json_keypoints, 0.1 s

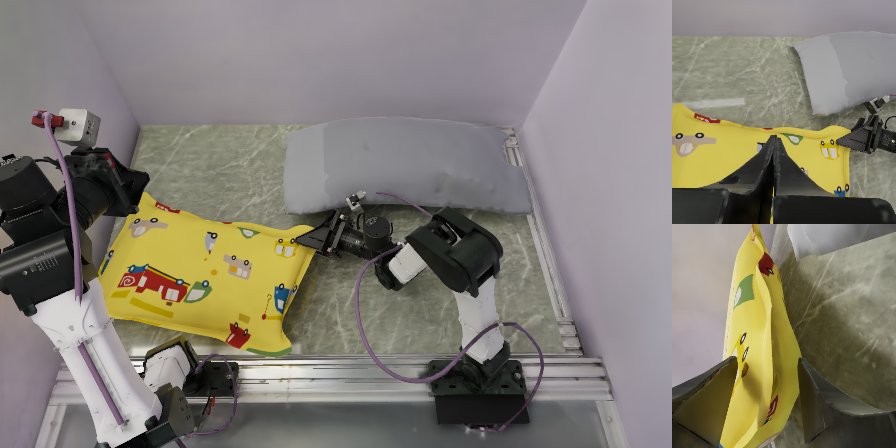R 298 67 90, 43 89 -14, 24 -26 -94, 50. L 233 308 429, 93 -23 -30, -18 -97 17, 0. Camera -175 6 965, 51 -1 -86, -1 -100 1
{"right": {"points": [245.4, -39.6, 106.8, 289.3, 76.2, 123.0, 305.8, 58.1, 57.9]}, "left": {"points": [121.6, 334.9, 464.1, 231.1, 298.1, 430.2, 234.7, 317.5, 426.9]}}

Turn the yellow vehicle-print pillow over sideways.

{"right": {"points": [242.9, -36.4, 104.0, 292.8, 73.4, 97.3, 298.7, 65.8, 71.9]}}
